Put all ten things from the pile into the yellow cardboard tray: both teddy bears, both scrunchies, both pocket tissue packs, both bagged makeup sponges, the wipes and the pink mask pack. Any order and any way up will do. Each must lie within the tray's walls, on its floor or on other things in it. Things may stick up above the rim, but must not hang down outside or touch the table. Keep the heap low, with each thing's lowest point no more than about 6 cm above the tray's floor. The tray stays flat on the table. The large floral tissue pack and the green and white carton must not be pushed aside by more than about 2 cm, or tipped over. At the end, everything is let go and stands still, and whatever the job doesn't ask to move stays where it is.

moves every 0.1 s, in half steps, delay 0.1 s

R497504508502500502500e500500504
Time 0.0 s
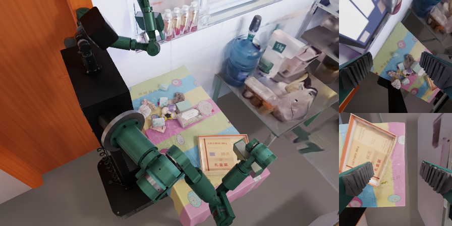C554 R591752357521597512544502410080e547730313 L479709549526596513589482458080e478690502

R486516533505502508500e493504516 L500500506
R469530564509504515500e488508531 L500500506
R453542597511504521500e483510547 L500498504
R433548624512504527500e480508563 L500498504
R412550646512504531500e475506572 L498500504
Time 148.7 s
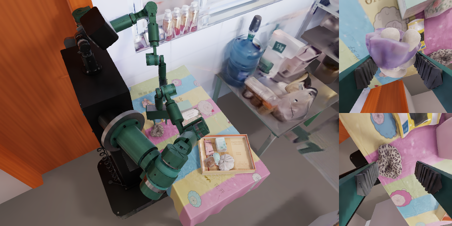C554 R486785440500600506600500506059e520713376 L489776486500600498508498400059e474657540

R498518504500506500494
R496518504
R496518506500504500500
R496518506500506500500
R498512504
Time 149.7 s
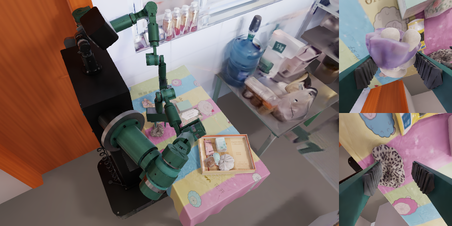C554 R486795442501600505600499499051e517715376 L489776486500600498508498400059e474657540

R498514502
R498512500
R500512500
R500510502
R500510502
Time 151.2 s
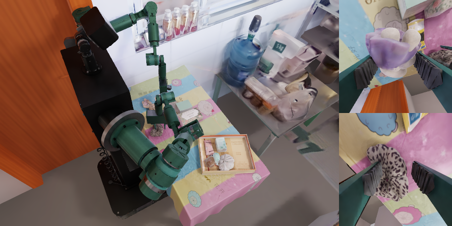C554 R485801442500600506600500500050e514716376 L489776486500600498508498400059e474657540

R500504502e504494504
R498504500
R500504500
R500504502
R500506502
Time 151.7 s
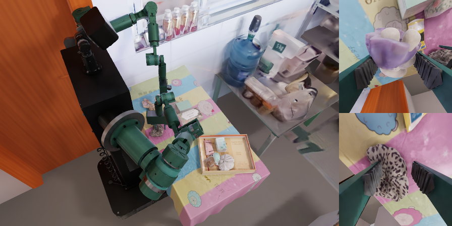C554 R485802442500600506600500500050e515716376 L489776486500600498508498400059e474657540

R500504500
hold
hold
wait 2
R500502502500502500460
R498500502500502500460
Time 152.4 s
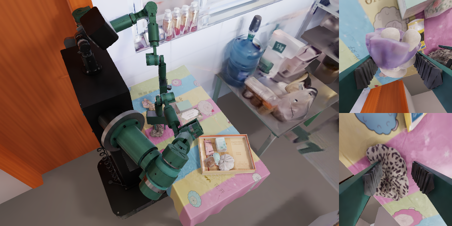C554 R484802443500600505600500500042e514716376 L489776486500600498508498400059e474657540

R500500498500502500460
R502500500500502500468
R502502500500502500471
R500502500500500500471
R500500500500500500472
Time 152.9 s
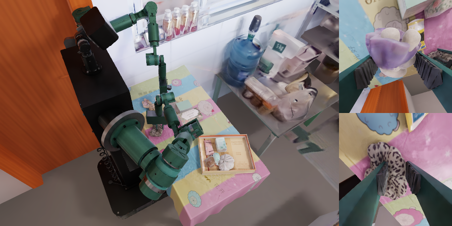C554 R484802443500600505600500500029e515715377 L489776486500600498508498400059e474657540

R502476500
R502452500
R516426497
R530412494502500500474
R557418490500500500474
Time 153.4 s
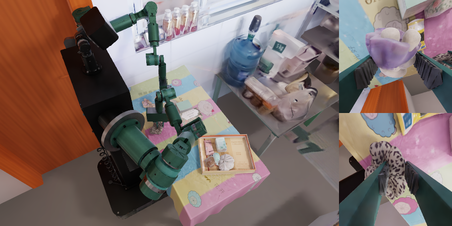C554 R488788441500600505600500500026e521713376 L489776486500600498508498400059e474657540

R573428485500500500474
R579432484
R577430483
R547460491
R514490497
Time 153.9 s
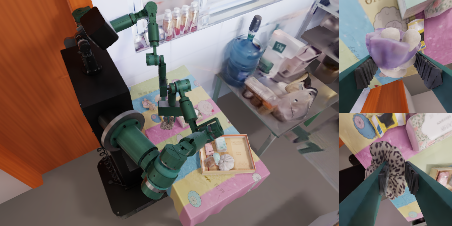C554 R506771438501600506600499498026e535708373 L489776486500600498508498400059e474657540

hold
hold
hold
R508502503e502498500
R534508504e510498495
R566516507e521498487
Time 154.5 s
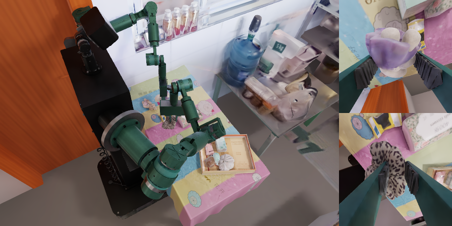C554 R507772438500600506600500500026e538707372 L489776486500600498508498400059e474657540

R598522509e531496482
R626526505498500500490e538492477
R651526497e544490471
R669526488500500498490e551488465
R682526475502500498490e553486460
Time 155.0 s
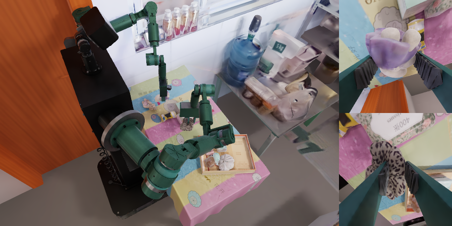C554 R542779438500600505600500501026e547705365 L489776486500600498508498400059e474657540

R685522461504500498490e553484456
R684516449504500496490e551482455
R675510438502500494490e545482459
R659506433502500494490e541482461
R637504433502500494490e535482462
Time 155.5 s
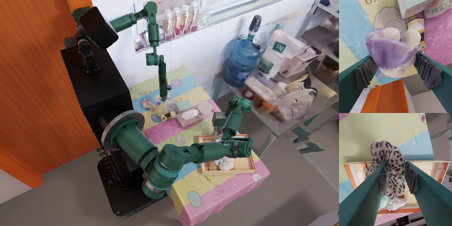C554 R588783424503600508600496504026e559701355 L489776486500600498508498400059e474657540

R610500442e528484468
R579498453502500496490e522488475
R546498473e513494481
R517500489e505498492
hold
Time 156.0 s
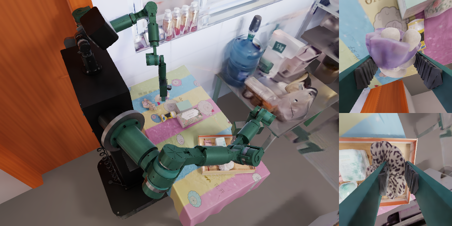C554 R606784413506599509600494503026e564698349 L489776486500600498508498400059e474657540

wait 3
L498500498500502500490e500502500
L499502492498510500490e502504496
L499506484498520498490e505504490
L500508476498528498490e507508482
L498510468498538498490e510510477
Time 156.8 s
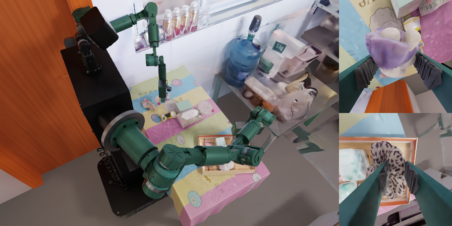C554 R606783413506599509600494503026e564698349 L488776482500600496494496400059e475658538

L499512464498544496490e512510473
L497512458498550496490e512512469
L495512452496556496490e512514467
L492514447496558496490e513514463
L490514445496560496490e511516461
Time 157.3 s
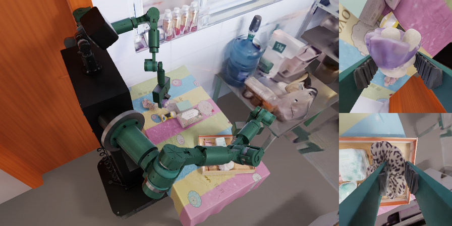C554 R606783413506599509600494503026e564698349 L488780471501600493448495415059e478661530

L488514443496562494490e511516461
L486514443496562494490e509516459
L484514443496562494490e509516459
L484512443494560494490e507516462
L484510445494558494490e505514464
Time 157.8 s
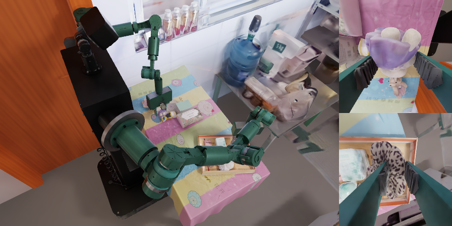C554 R606783413506599509600494503026e564698349 L485783458501599489412496453059e480664521

L483508451496552494490e505514464
L483508455496546494490e504512468
L485508459496540496490e502512472
L486506467496532496490e502510478
L490502477498522496490e501506484
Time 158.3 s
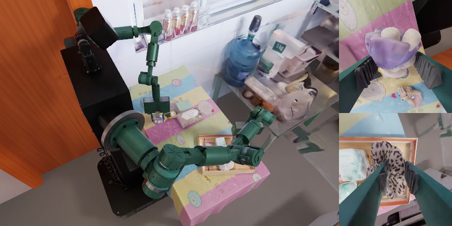C554 R606783413506599509600494503026e564698349 L481785445501599484400501497059e481668513

L495500488500514498490e501504490
L496502494e500502496
hold
hold
hold
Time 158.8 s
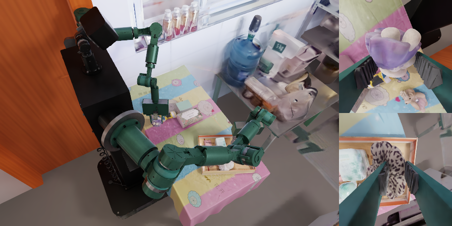C554 R606783413506599509600494503026e564698349 L480785443501599484400501504059e481669511

hold
R500508500 L500504500
R500516500 L500510500
R500518500 L500512500
R500518500 L500512500
R500520500 L500512500
R500520500 L500512500
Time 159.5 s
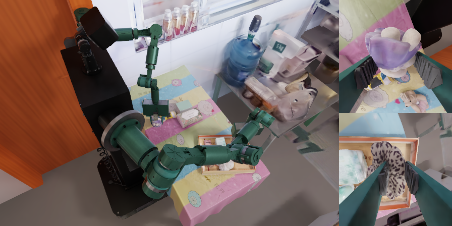C554 R607787414506599509600493503026e563699351 L480788443501599484400501503059e481671510

R500518500 L500512500
R500518500 L498512500
R500514500 L498508500e497516508
R500512500 L500508498e497516508
R500514500 L500510498
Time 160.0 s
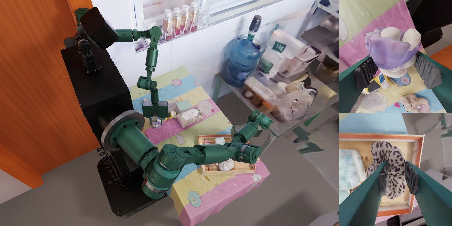C554 R607792414506599509600493503026e562699352 L479791442500599484400501504059e481674510

R500514500 L500508500
R500512500 L500508500
R498510500 L500508500
R498510500 L500506500
R500510500 L500506500
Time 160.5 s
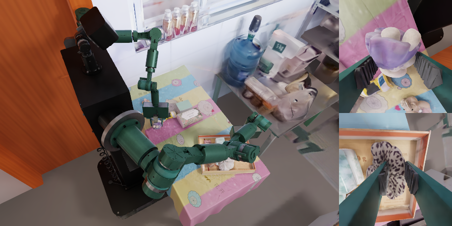C554 R607795414506599509600494503026e561699354 L480793443501599484400501504059e480676510

R500508500 L500504500
R500506502 L498504500
R500506500 L500504500
R500506500 L500504500
R500506500 L500504500
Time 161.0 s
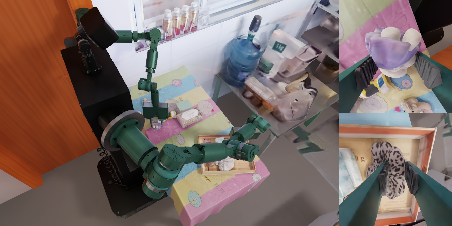C554 R606797414506599509600494503026e561699355 L480794443501599484400501504059e480677510

R500506500
R500504500 L500504500e497512508
R500504500 Le495512508
R500504500 L498504500
R500506500
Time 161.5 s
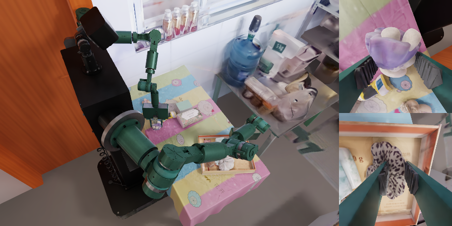C554 R606798414506599509600494504026e560698356 L479795443500599484400501504059e480679511

R500506500 L500502500
R500504500 L500504500
R500504500
R502504500 L500502500
R502504500 L500502498
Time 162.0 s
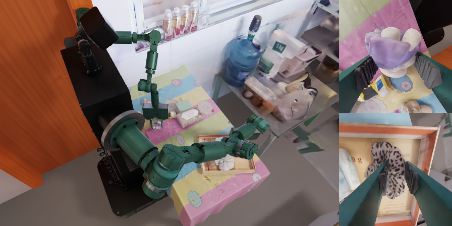C554 R607799414506599509600494504026e560697357 L479795443500599484400501504059e479679511

hold
hold
hold
hold
R500500500502502500521 L500500500500500500522
R500500500502502500521 L500500500500500500522
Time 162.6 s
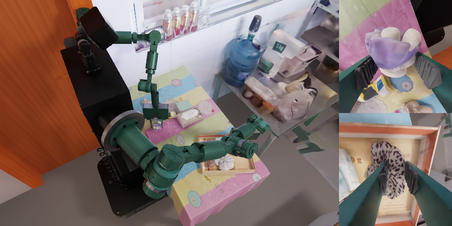C554 R607799414506599510600494504028e560697358 L480796443501599484400501504060e479679511

R498504498500500500516 L500500500500500500517
R500502500498500500505 L500500500500500500506
hold
hold
hold
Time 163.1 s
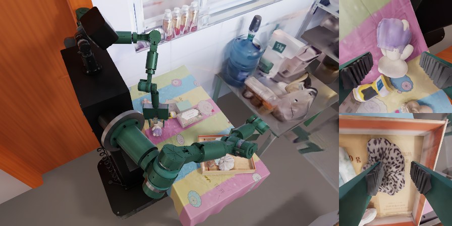C554 R606800414506599509600494503046e560698357 L480796443501599484400501504079e480678511

R498476496 L502486502
R496450494 L500472504
R484430493 L501456508
R472418496 L501448510
R454426503 L501444510
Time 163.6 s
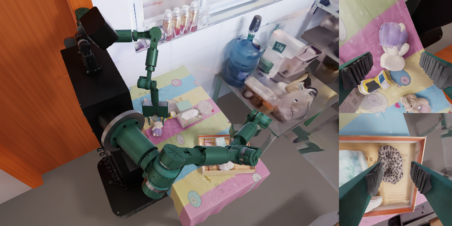C554 R602785415506599510600494503046e563700349 L479788444500599484400501505079e480673513

R439434508 L501442510
R433436511 L503442510
R433436513 L501442510
R463464507 L502468506
R494492504 L502492502
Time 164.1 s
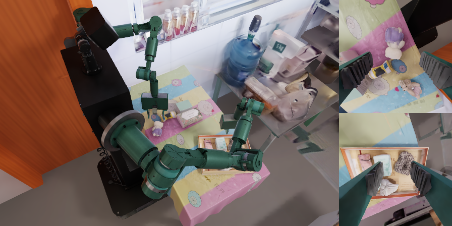C554 R587769417506599510600494503046e565702343 L479774446501599484400502505079e481663517

R504500500
hold
R504500502
R504500502
hold
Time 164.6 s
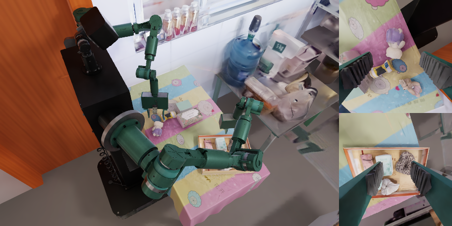C554 R587770417506599509600494503046e565701343 L480774446501599484400502505079e481661518

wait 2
L508506535508494501500e499496508
L526514622530482502500e496480522
L533512721556468504500e493464536
L523488778572458507500e491454543
L497460778571456511500e489452545
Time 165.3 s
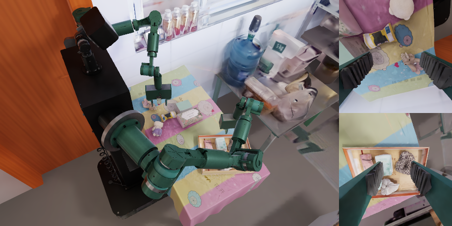C554 R587770417506599509600494503046e565701343 L484776487497598520401500484079e480657523

L476446731559460512500e487458539
L476456641535474509500e490474525
L490480553514490503500e495488512
L499496508
hold
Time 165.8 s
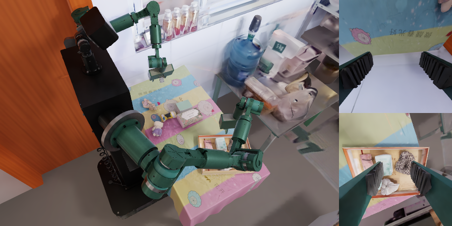C554 R587770417506599509600494503046e564702344 L481767520485587546406502465079e478650529

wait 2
R492504503e498504502
R465516514500502502500e487510513
R432528529498506504500e474518530
R397540543496506506500e459526547
R366546551494506506500e446530556
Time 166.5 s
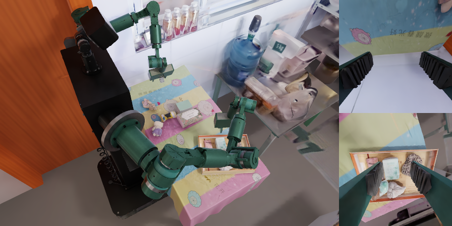C554 R575775422504600508600496499046e559705349 L481767520485587546406502465079e478650529

R344546555494508504500e433532563
R326540556496510504500e423532565
R316530555498510504500e415530564
R310520553500508502500e407524564
R310508549504508500500e406518558
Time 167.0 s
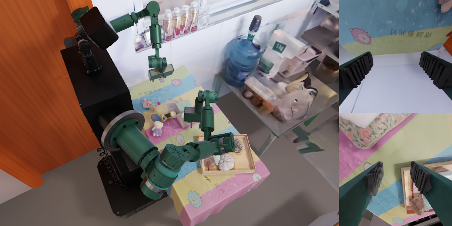C554 R530785437502600504599498489046e540712365 L481767520485587546406502465079e478650529

R319496543506510500500e408512552
R333486536508510503500e413506546
R354480530508508503500e421502537
R380478524508506501500e434498529
R411480518506506500500e450496523
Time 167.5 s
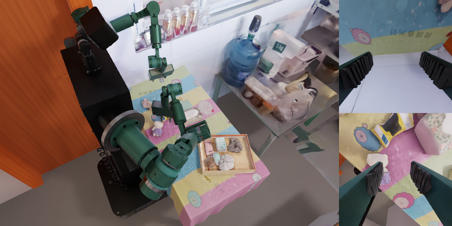C554 R489782446502599510598500480046e520714376 L481767520485587546406502465079e478650529

R449486508e471498512
R482494503e490500503
hold
hold
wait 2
R500508500500500500530
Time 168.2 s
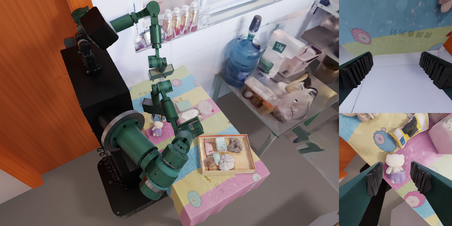C554 R482780447502599512598501479046e514714378 L481767520485587546406502465079e478650529

R498516502500500500530
R498520500500500500521
R500520500500500500510
R500518500
R500518500
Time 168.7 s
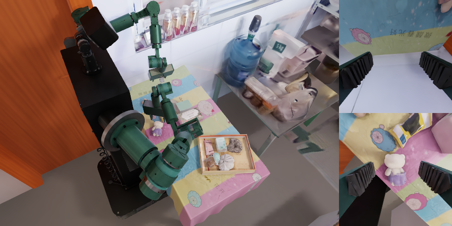C554 R482785447502599511598501478076e513715378 L481767520485587546406502465079e478650529

R498520500498500500500e502494504
R498514500e504492506
R500512502
R500516502
R500518502
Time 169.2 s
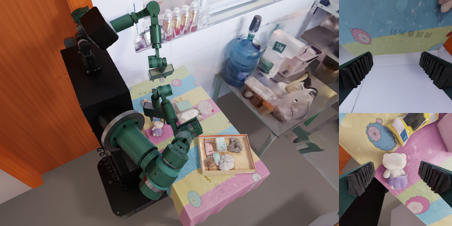C554 R483789447502599510598500478076e513715378 L481767520485587546406502465079e478650529

R500518502
R500520502
R500520502
R500518502
R500514502
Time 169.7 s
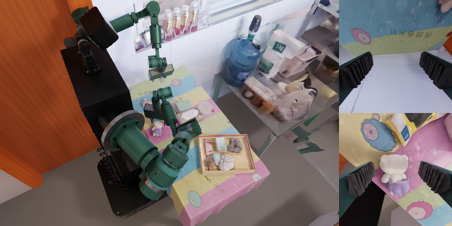C554 R483794447502599510598500478076e512715378 L481767520485587546406502465079e478650529

R500512500
R500512500
R500512502
R500510502
R498510502
